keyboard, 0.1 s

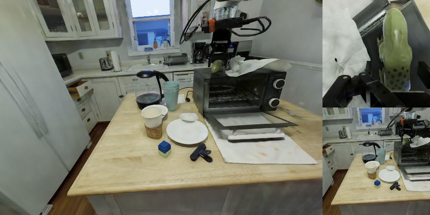R 262 113 605, 0 100 0, -81 0 58, 70. Camera 350, -3 46 89, 100 7 0

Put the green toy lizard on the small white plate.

> r1 s1 x4
